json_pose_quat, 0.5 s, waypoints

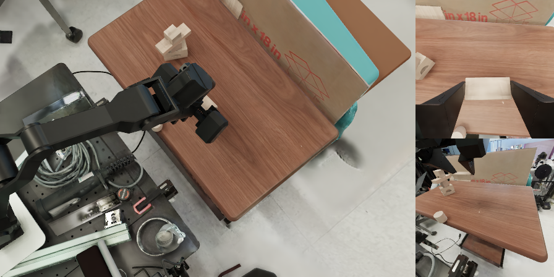R 520 -32 129, 58 8 -81, 14 -99 0, 56. Camera 317 -337 1115, 16 22 -96, 82 -58 0
{"arm": {"position": [0.520, -0.032, 0.129], "rotation": [0.022, -0.950, -0.065, -0.305], "gripper": 0.056}}

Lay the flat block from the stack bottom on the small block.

{"arm": {"position": [0.522, -0.022, 0.136], "rotation": [0.024, -0.950, -0.067, -0.305], "gripper": 0.050}}
